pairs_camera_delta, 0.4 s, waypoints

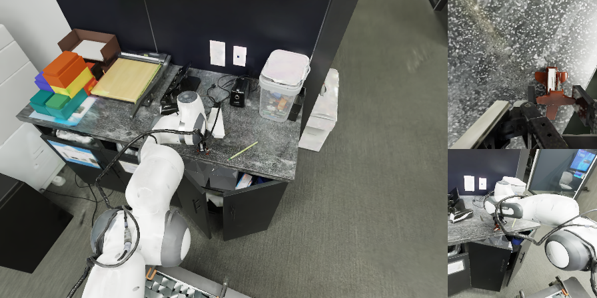R -91 -8 1121, 9 48 87, 13 86 -49, 37. Camera 1017, 0 -58 -82

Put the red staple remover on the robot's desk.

position x=-2 y=-1 z=-1 rotation rx=+0.1 ry=+0.0 rz=+0.1 grip=-37
